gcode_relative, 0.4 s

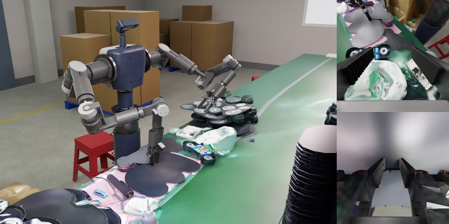R 431 -277 47, -11 2 -99, -7 -100 -1, 30. L 479 137 222, -38 -59 -71, -84 54 0, 73. Camera 1333 -1481 873, -53 78 -34, 83 56 0

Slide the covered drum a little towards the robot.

T1 G91 G1 X0.7 Y1.2 Z1.6 A0.3 B-1.5 C-0.6 S30.1
T2 G91 G1 X0.0 Y0.0 Z0.0 A0.0 B0.0 C0.0 S74.8
